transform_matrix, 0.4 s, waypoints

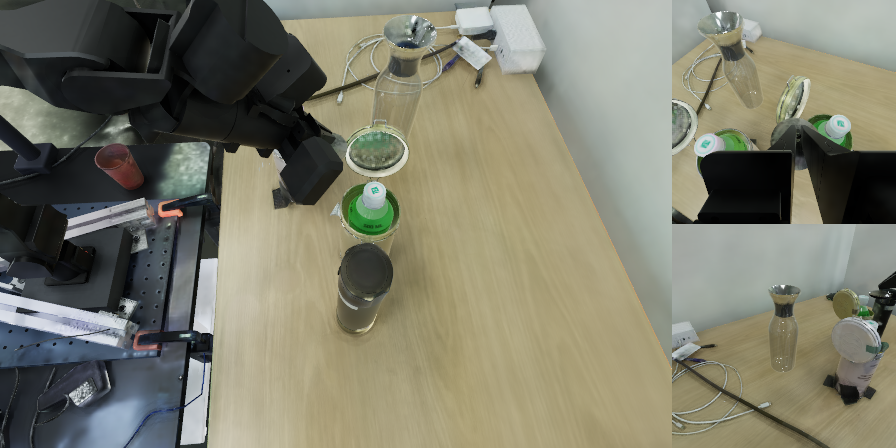R 427 57 267, 68 32 -66, 43 -90 1, 3. Camera 417 -244 616, 4 46 -89, 100 -7 1
matrix: 0.594 0.427 0.682 0.427 0.285 -0.904 0.318 0.057 0.752 0.005 -0.659 0.267; gripper: 0.003

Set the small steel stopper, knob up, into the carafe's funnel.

matrix: 0.552 0.552 0.625 0.440 0.369 -0.834 0.410 0.074 0.748 0.004 -0.664 0.322; gripper: 0.000
